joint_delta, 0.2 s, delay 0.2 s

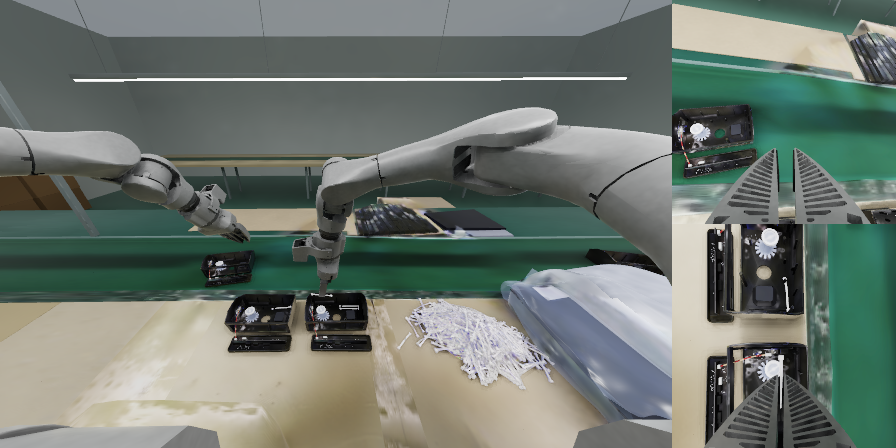R joints 34 -11 -109 -91 72 -63 25, 340 69 103, 9 12 -99, 100 0 9, 3. L joints -77 72 155 -101 -128 38 18, 477 355 227, 57 -16 -81, -3 -98 17, 19. Base. Camera -121 25 595, 89 0 -46, -1 -100 0

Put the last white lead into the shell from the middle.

R477578526578508500481497 L500500500500500500500501 B500500500
